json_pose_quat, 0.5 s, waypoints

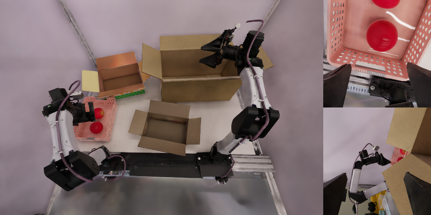R 396 -207 420, 44 90 -6, 23 -18 -96, 87. L 191 409 167, 40 14 -91, 23 -97 -4, 86. Camera -128 -5 838, 50 -1 -87, -2 -100 -1
{"right": {"position": [0.396, -0.207, 0.420], "rotation": [0.638, -0.726, 0.060, -0.250], "gripper": 0.087}, "left": {"position": [0.191, 0.409, 0.167], "rotation": [0.047, -0.970, -0.107, -0.212], "gripper": 0.086}}

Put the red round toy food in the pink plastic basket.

{"right": {"gripper": 0.086}, "left": {"position": [0.194, 0.410, 0.167], "rotation": [0.048, -0.969, -0.106, -0.216], "gripper": 0.087}}
